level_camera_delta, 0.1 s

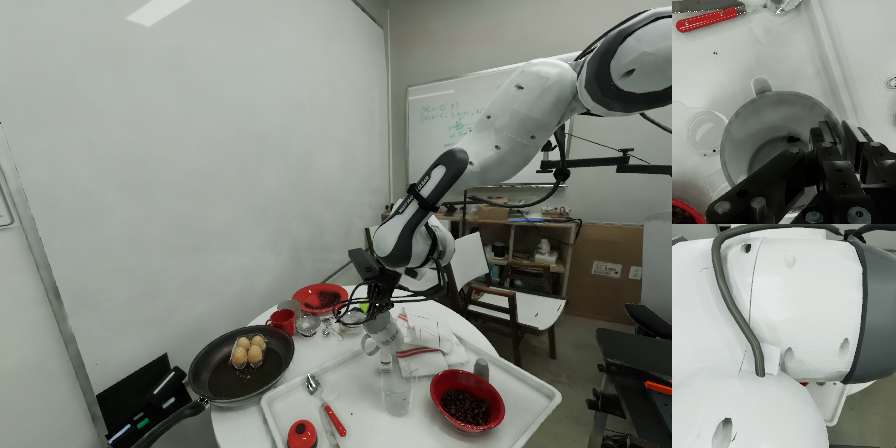R 73 434 668, -31 94 10, -23 -18 96, 10. Camera 640, -2 24 97, 100 6 0

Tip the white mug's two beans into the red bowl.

R551492473508493475490
